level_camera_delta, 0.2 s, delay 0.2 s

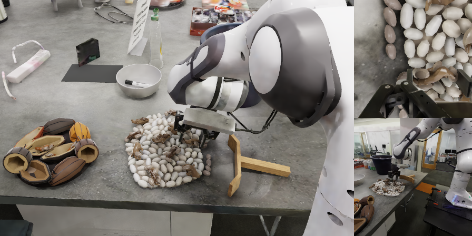R 52 682 690, -22 98 2, -97 -22 9, 66. Camera 717, 1 65 76, 100 -1 0

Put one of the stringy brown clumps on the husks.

R504468498500500500501
